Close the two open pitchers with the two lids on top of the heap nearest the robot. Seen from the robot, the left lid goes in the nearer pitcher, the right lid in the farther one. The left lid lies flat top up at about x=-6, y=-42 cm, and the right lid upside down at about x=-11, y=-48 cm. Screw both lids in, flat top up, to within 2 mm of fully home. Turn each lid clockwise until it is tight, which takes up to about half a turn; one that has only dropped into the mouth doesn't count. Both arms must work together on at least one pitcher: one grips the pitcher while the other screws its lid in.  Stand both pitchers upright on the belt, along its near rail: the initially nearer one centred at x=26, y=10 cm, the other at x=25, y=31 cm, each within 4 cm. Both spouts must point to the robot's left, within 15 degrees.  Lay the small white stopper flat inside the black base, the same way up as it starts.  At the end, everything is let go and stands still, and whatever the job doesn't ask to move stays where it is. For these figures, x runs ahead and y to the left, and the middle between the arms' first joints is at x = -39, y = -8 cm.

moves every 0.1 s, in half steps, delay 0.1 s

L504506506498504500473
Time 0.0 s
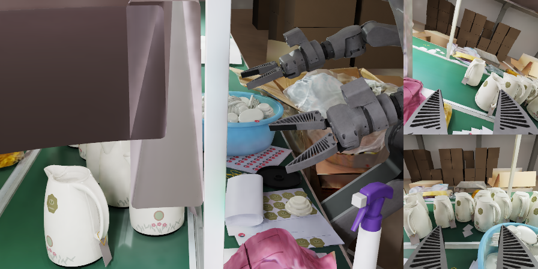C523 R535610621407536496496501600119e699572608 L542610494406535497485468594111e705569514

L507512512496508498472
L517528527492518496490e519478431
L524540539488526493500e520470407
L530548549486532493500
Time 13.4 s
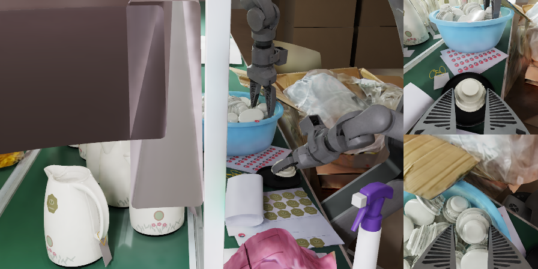C523 R557649659505597522561515422067e593524684 L564672592464564567590507542067e649604471

R508502498500500500461 L494522506
R508502500500500498464 L498518504
R504502500500500500475 L498508504502502500521
R504502500500500500476 L500500504502502500521
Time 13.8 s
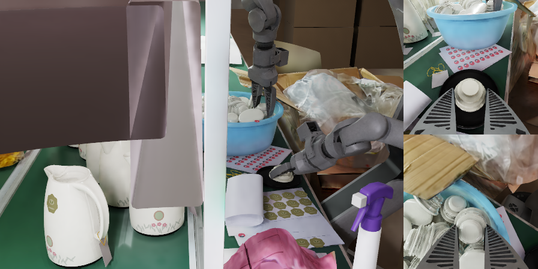C523 R558649659505597522561515422055e593524685 L563675593464564567591507542076e648604472

R504502500500502498476 L500498504502500500518
hold
hold
hold
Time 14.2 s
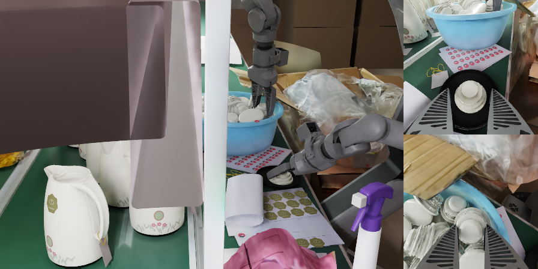C523 R557649659505597522560515422055e593524684 L563675593464564568591507542085e648604472

hold
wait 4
R502492500 L500480494
R502482502 L501460488
R502478504 L501446480504498502500
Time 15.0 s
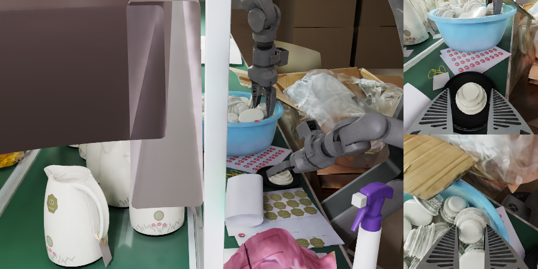C523 R558648659506597522560514421055e593524685 L562669591463563568590507543085e650603470

R500478504 L499438474506496504500
R500480504 L505446478506498502500
R500484508 L501448474510494504523
R501486514 L496444466514490509523
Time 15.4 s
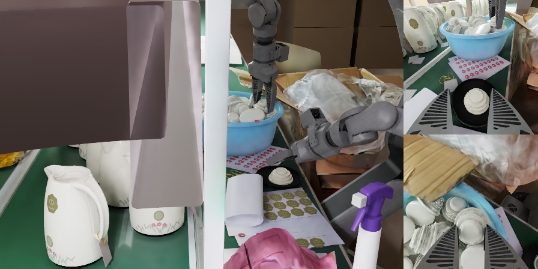C523 R558645659506597522560514421055e595523685 L560659586458558570588508546097e655599466

R501490514 L501458476512494507511
R499490514e510488502 L501462472516492509500
R501490516e512486503 L488452459521486513500
R491488512 L499470472516490509500
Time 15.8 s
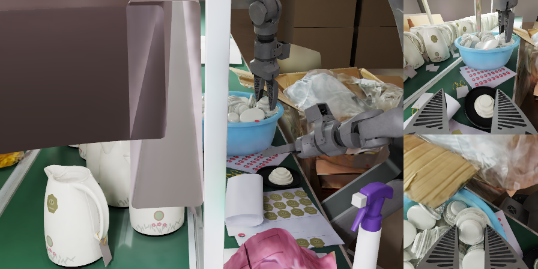C523 R559644662507597522560514421055e597522686 L557647578447544572583509555107e666591463

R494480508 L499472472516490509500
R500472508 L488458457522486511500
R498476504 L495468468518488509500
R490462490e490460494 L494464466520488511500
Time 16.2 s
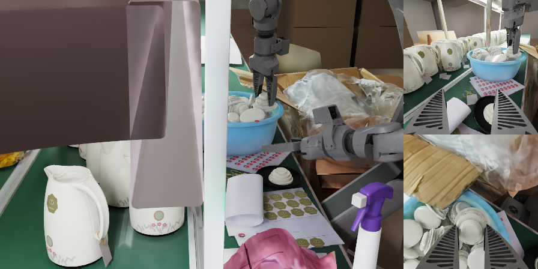C523 R559640663506597522560514421055e598519686 L556641571439532572578508562107e674586462

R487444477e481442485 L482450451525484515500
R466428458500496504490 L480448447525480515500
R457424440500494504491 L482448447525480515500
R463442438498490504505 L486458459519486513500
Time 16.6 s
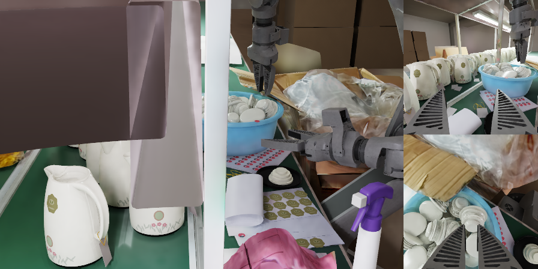C523 R554626652505598520562513423028e593510682 L551629559427510567568503573107e679584465

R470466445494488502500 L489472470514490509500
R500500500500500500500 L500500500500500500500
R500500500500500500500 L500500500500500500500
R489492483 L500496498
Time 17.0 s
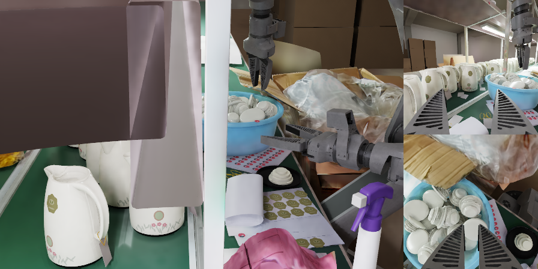C523 R552624649504598519564512424029e590506680 L550627557425506566566502575107e680584466

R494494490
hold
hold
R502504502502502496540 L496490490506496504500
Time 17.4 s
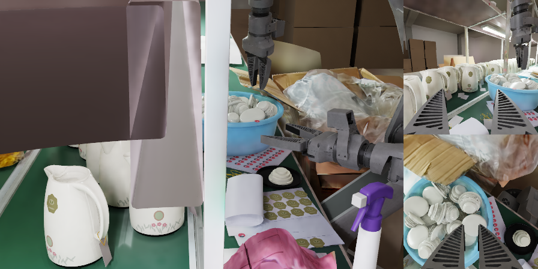C523 R551623647504598518564512424038e587505678 L550626556424505565565502576107e681585467

R504510506506502494540 L493480480512494507500
R506526510513506487522 L495486488508496504500
R507536516517510481505 L498494498
R509546524521512477500
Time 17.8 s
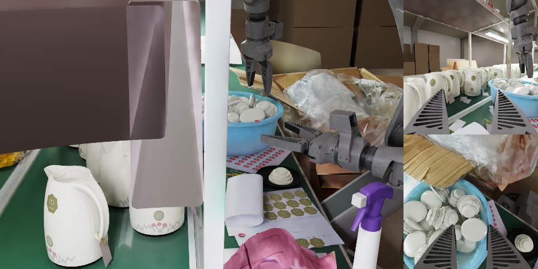C523 R552629650515595526560512421069e577505670 L550624554422500563563500578107e681585467

R511550523523512475500
R511548521521510477500e415524420
R513544521517508479500
R517538523515506483500
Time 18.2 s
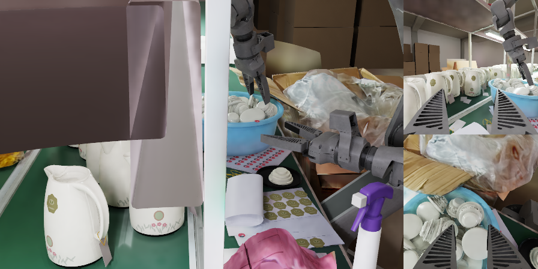C523 R553637653530589536556514419069e564508659 L550624554422500563563500578107e681585468

R519536519513506485500
R514522511508504490500
R512518511504502494500
R512520511504502494500
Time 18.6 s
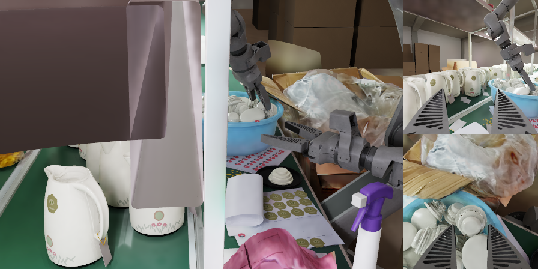C523 R555642656536584539555515418069e558514652 L549624554422500563563500578107e681585468

R512516511504502494500e489512483
R512512509e494504490
R504512508
R502512508
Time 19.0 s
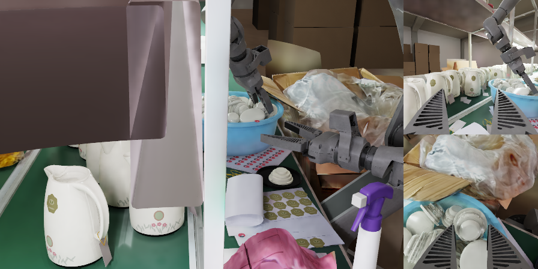C523 R557645657539583541554515417069e557517651 L549624554422500563563500578107e681585468

R504512506
R506510506
R506510506
R504510508
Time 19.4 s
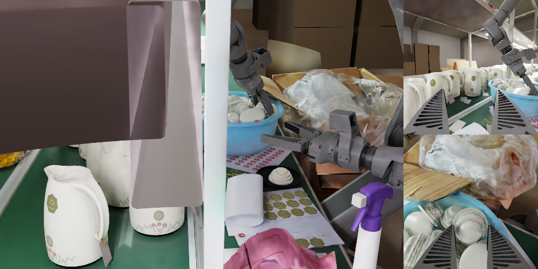C523 R558647658539583540554515417069e557518652 L549624554422500563563500578107e681585468

R502508506
R502504504
R500502504
R498502504500498500461
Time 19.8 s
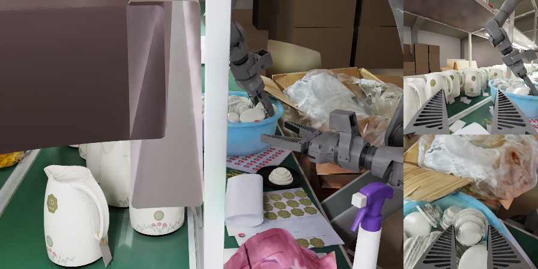C523 R559647659539583540554515417069e557518652 L549624554422500563563500578107e681585468

R498502504500498500461
R500502500500500500474
R500500500500500500474
R500500500500500500474
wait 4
R504494502
R506486506
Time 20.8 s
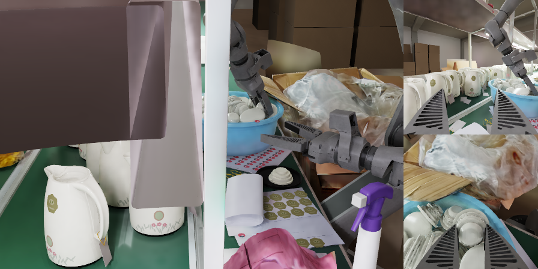C523 R559648659539583541555515418057e557518653 L549624554422500563563500578107e681585468

R509476512
R509472514
R509464514
R509456514
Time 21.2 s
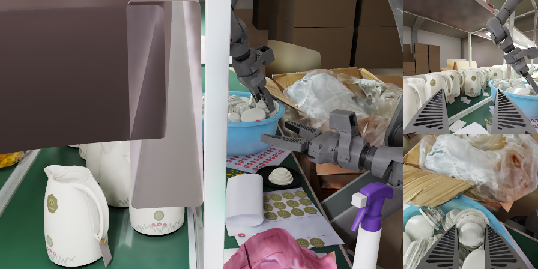C523 R561642661539583540554515417057e560513656 L549624554422500563563500578107e681585468

R504448510498498504490
R500444504494496508490
R490438492485492513490
R481434481479490519490
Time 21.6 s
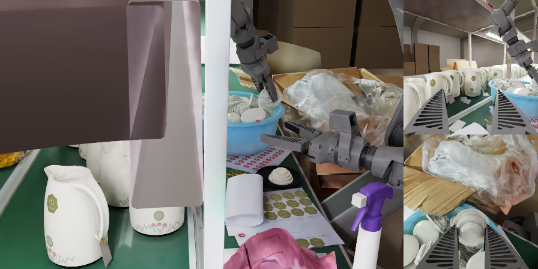C523 R561632661532587536557512419057e570506663 L549624554422500563563500578107e681585468

R474438459473488523490
R468442445471486523490
R469456437473484519490
R471470435477484515490
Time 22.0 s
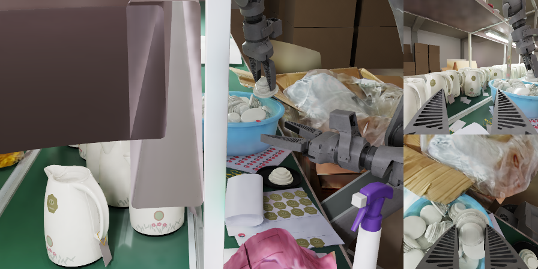C523 R556623650517596521564506424057e581501673 L549624554422500563563500578107e681585468

R478480447484486509490e520484505
R480488447488486507490e504476492
R471490437488486509490
R469492431486484509490
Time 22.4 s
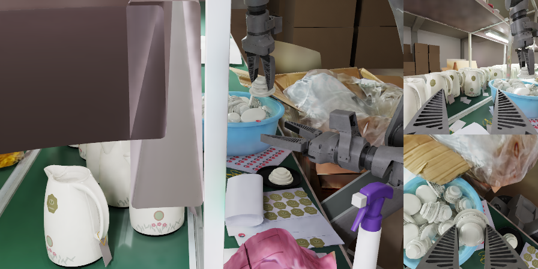C523 R551620638509599513572502430057e583500674 L549624554422500563563500578107e681585468

R482498457492490506490
R488500457492490504490e493474482
R481498439490486506490e485466473
R471492433492484508490
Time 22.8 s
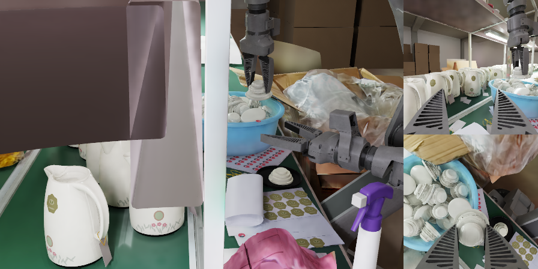C523 R549621628506600507576500436057e582498672 L549624554422500563563500578107e681585468

R480494457494490506490
R488502459496490502490
R483500439494488502490e473482467
R479502431494486504490e470480461
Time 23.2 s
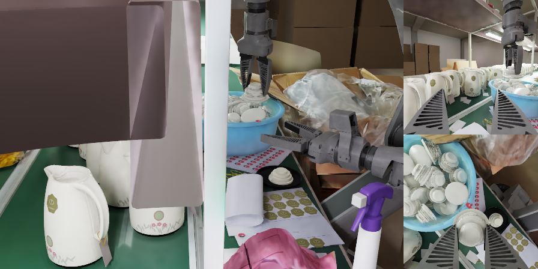C523 R545620617504600502581498442057e578495667 L549624554422500563563500578107e681585468

R484500457498490504490
R488502457498490502490
R485500439496488502490
R483502429496488502490
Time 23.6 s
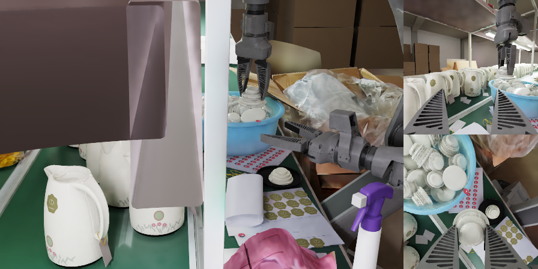C523 R541620606501600500586499449057e573493660 L549624554422500563563500578107e681585468

R492502456498492500490
R492504454500492498490
R487502437500488500490
R489504429500488500490
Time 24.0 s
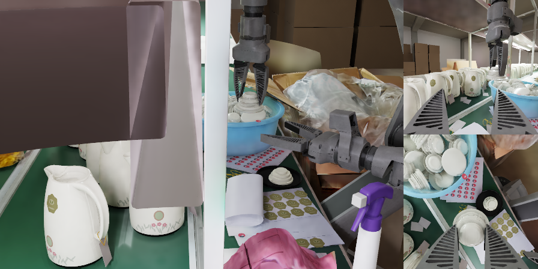C523 R538620595500600499590499456057e567493652 L549624554422500563563500578107e681585468

R494504456500492498490
R492504454500492500490
R487504441500490500490
R491504440500490500490
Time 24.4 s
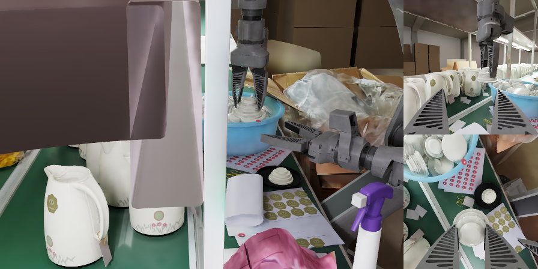C523 R536621583501600498592499462057e562493642 L549624554422500563563500578107e681585468

R494504460502492500490
R496502466502492500490
R495502470502494500490
R495502476502494500490
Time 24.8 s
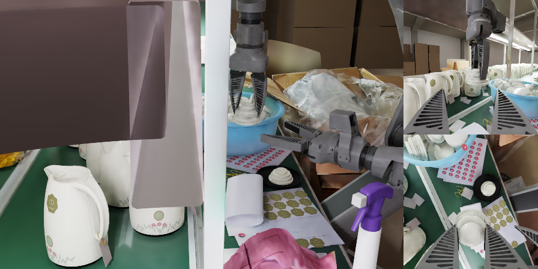C523 R534621575500600499594499466057e558494635 L549624554423500563563500577107e681585468

R497500482
R497500486500496500490
R497500488
R498500494
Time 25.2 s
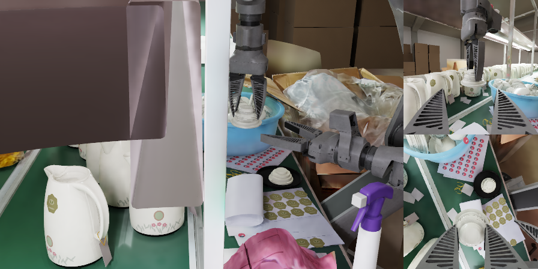C523 R534622571501600498595499469057e557495631 L549624554423500563563500577107e681585468

R498498494
R498498492502498500490
R498498490
R498500492500498500490
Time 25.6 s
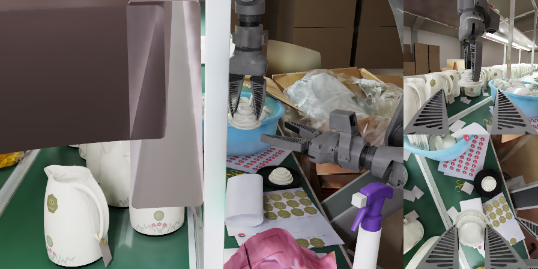C523 R533622569501600499595499469057e557495629 L549624554423500563563500577107e681585468

R500500494
hold
Re502494492
Re502494492
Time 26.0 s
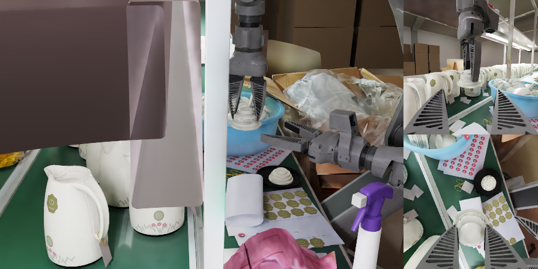C523 R534622569501600499595498470057e557495628 L549624554423500563563500577107e681585468

R496496500
R498498500
hold
hold
hold
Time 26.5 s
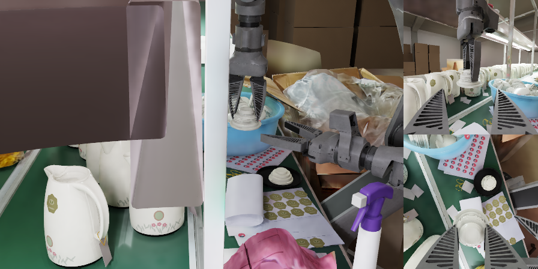C523 R533622568501600499595499470057e557495628 L549624554423500563563500577107e680586468

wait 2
L488500509
L477500519
L459502530
L446502538
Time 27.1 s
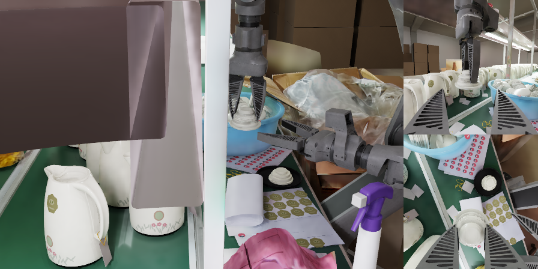C523 R533622569501600499595499470057e557495628 L546624558423500564564500577107e678589469

L457500526
L459500522
L455504530
L455502528
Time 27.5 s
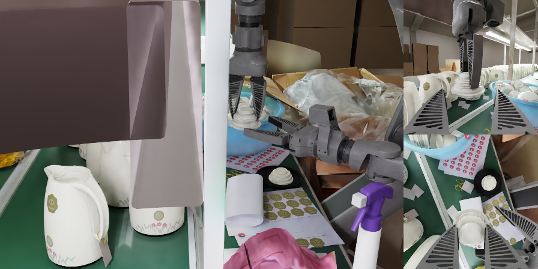C523 R533622569501600499595499470057e557495628 L537624565423500564564500577107e673595473

L461502522
L471504515
L480504509
Re502494492 L490504504498500500460
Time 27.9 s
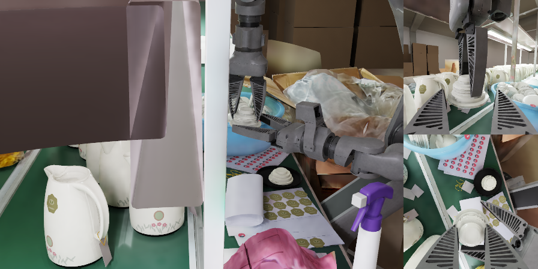C523 R533622568501600499595499470057e557495628 L532623569423500564564500577107e668599476

Re502494492 L496504500498500500460
R496498496 L500504500498500498468
R498498496 L500506500498500498468
L500504500498500500468
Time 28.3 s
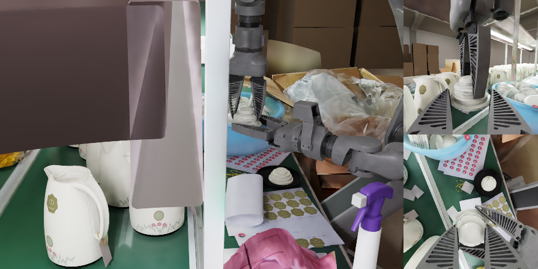C523 R533622569501600499595499470057e557494628 L531623569423500563563501577087e668600476

R500498498500498500526 L500504500
R500498498500498500526 L502504500
R498498498500500500521 L502504498
R496500502
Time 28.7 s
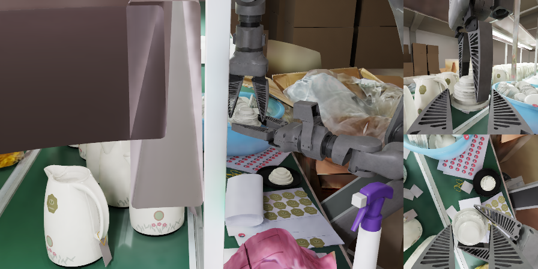C523 R534622568501600499595499470080e557494627 L531623569423500564564501577087e668599476

hold
hold
hold
R500482502500500500518
R500464502500500500518
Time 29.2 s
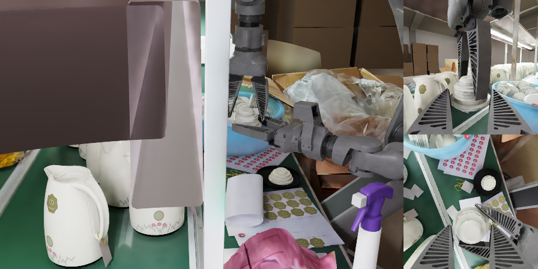C523 R533620568501600498595499470089e558493627 L531624569423501564564501577087e668599476

R500454502502500500509
R498456504
R498464504
R498470504
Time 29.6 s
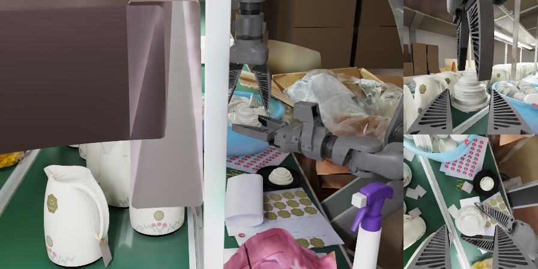C523 R534612568501600499595499470097e560489627 L531624569423501564564501577087e668599476

R498474504
R498480504e514478495
R500488502e514478493
R496488500 L498500500494500506490
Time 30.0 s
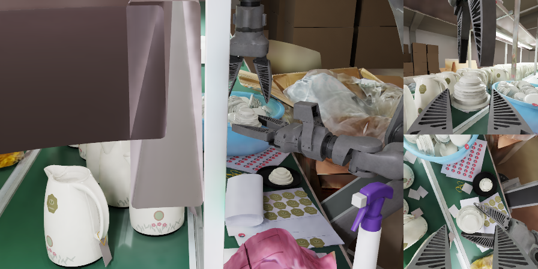C523 R533609568501600499595499470097e562486627 L531624569423501564564501577087e668599476

R500488500 L498500500485500511490
R498488502 L498498500483498513490
R498488502 L498496500485500515490
R500488502e512482495 L500496502485500515490
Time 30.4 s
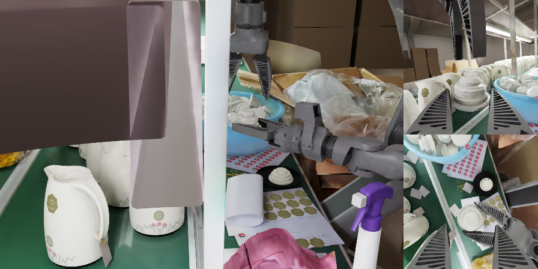C523 R533607568501600499595499470097e563484626 L531624569423501563563515576087e667599475

R502490504e512482493 L500498502488500509490
R498494500500510500500 L500496504461500532490
R500500500500522500500 L498496502431500557490
R498500502500536500500 L500492502423502567490
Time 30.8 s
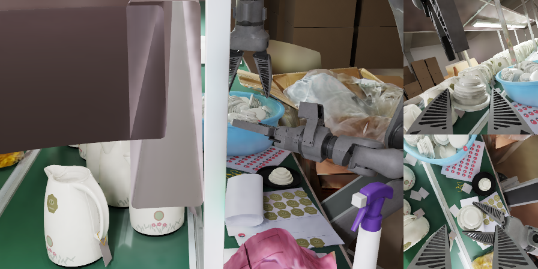C523 R534606568502600499591498459097e565481624 L532625570423501563551560561087e665599472

R496498502500546500500 L498494500423502567490
R492496500502538502500 L498492500423500567490
R492496498502528504500 L496492498423500567490
R496498500500516502500 L496492498423500567490
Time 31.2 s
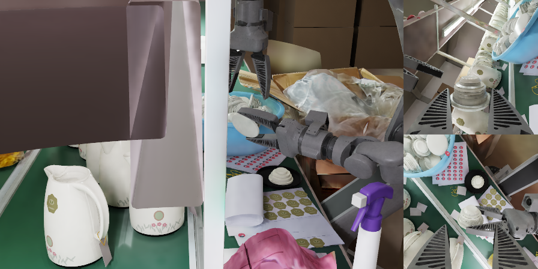C523 R534606568501600499579498438097e567479622 L532626570423501564516597519087e663598469

R496498502 L496490500423500567490
L496488498423500567490
L496488498423500567490
L496488500423500567490
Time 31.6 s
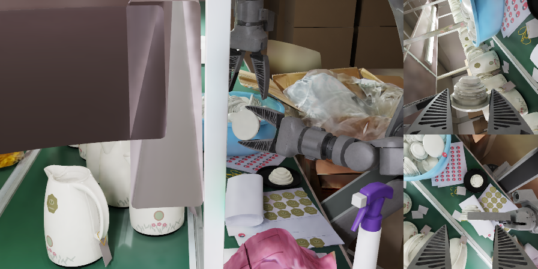C523 R534605568501600499578498437097e568477621 L532628570423501564464581455087e661596466

L498486500423500569490
L496488498423500569490
L498490498423500567490
L498490500440500553490
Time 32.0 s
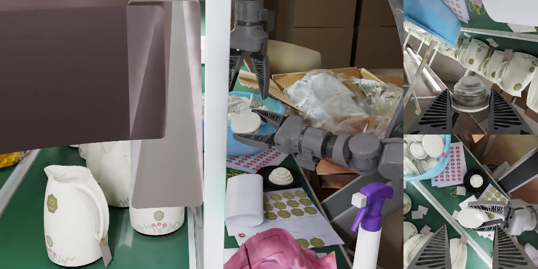C523 R534605568501600499578498437097e568477621 L531627569423501563438520424087e658596463

L500492502454502540490
L500494504477502521490
L502494504496500506490e484496489
L502494504e488498491
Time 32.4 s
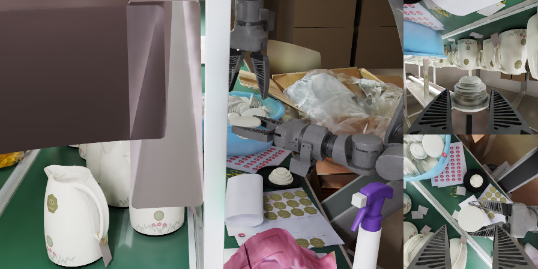C523 R534605568501600499578498437097e568477621 L531628569423501563437500423087e656595461

L500492502
L500490504
L500492504
L500494502
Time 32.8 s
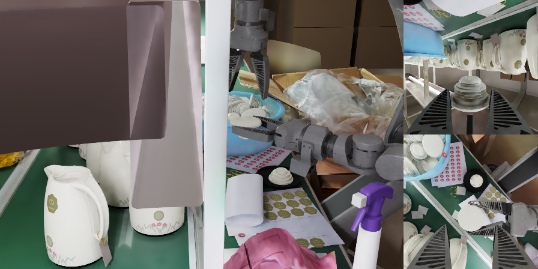C523 R534605568501600499577498437097e568477621 L531627569423501563437500423087e655595461

L502496502
hold
hold
hold
